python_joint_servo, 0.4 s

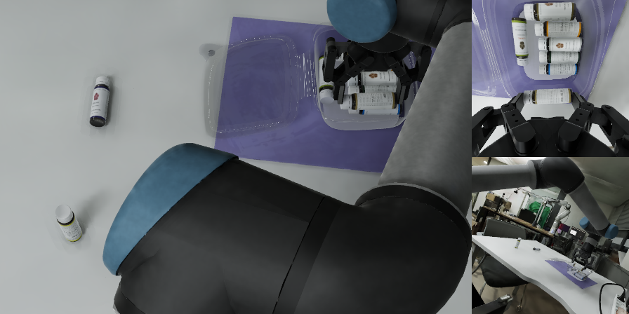R joints -204 -34 51 -95 -95 -25, 749 -217 87, -23 0 -97, 2 -100 0, 75. Camera 150 -34 1007, 48 0 -88, 1 -100 0
arm.servo_j([-3.566, -0.595, 0.894, -1.654, -1.667, -0.430])
arm.gripper.move(0.075)

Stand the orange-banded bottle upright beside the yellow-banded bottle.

arm.servo_j([-3.565, -0.606, 0.884, -1.642, -1.667, -0.430])
arm.gripper.move(0.035)
